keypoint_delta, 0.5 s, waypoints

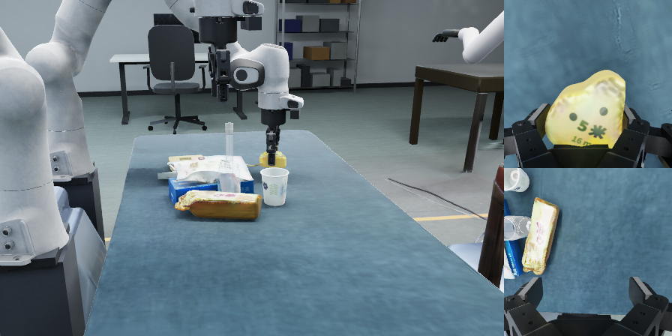R -65 162 977, 1 100 0, 20 0 -98, 85. L 63 417 1402, 0 100 1, -14 1 -99, 65. Camera 477, 0 30 95, 100 0 0

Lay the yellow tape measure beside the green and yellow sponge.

R500500500500500500500500500 L403481583467500530534501470
